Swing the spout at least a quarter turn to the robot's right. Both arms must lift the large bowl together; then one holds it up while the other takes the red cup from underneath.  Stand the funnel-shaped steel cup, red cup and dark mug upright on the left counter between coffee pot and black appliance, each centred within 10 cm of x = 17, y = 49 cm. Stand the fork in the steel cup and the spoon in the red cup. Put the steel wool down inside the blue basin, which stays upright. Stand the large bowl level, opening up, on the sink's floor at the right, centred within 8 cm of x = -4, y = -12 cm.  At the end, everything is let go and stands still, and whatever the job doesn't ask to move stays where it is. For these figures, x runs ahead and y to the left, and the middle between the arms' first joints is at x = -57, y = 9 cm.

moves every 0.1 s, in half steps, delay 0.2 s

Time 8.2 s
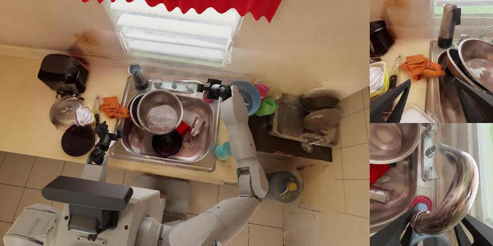C574 R531755375458578547513454588062e570724243 L400767328512537592599501486089e384756170

R500486526504494500500
R500486523
R496486518
R493486512
R491486511
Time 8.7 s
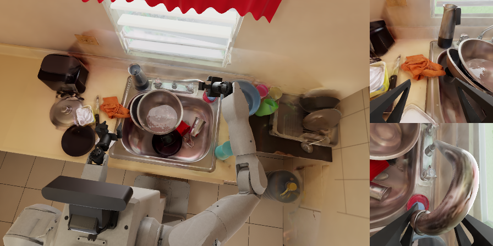C574 R533755378457578545509454588062e569723246 L400767328512537592599501486089e384756170

R492486509
R492486509
R492486509
R493488507
R494490506
R496494502
hold
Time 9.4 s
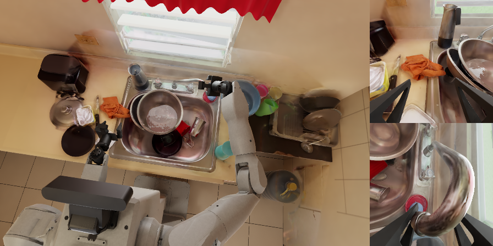C574 R532754379457578546509453588063e569723247 L400767328512537592599501486089e384756170

hold
hold
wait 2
R507494493 L509494496498504499500
R512484488 L520488494497508498500
R527466475 L541474487493518496500
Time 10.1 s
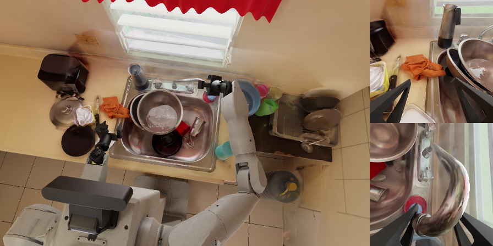C574 R532753379456577547509452587063e569723246 L400767328513537592599501486089e384756170

R544456464499500497500 L558464482491526495500
R559458454501500494500 L563456482491528495500
R565468448503500492500 L560456483493526496500
R555484445501498491500 L557460484493524496500
R548500445499496490500 L558460482491526495500
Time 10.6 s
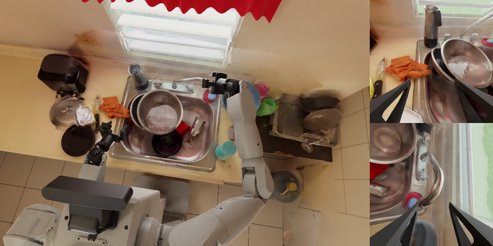C574 R537738375455574551508447584062e575719242 L412761325530542586595495469089e378756172

R543504449500494493500 L558458482490528496500
R542502455501496494500 L556458485493526496500
R535508465500498493500 L556458485493524496500
R530514471499500494500 L560460483491526495500e459508555
R521516478498498496500 L557460484491524495500e457506558
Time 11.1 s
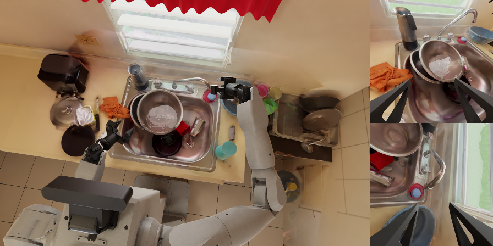C574 R546732366456573553502442582062e583714232 L426752320550547573585488449089e371758180

R512522481 L556464490494524499500
R508524486495500497500 L561472493493522500500
R507524488495502497500 L561476493492520497500
R509524489494502499500 L561492500492514502500e387474625
R509524489494502499500 L571504506490512505500e416476636
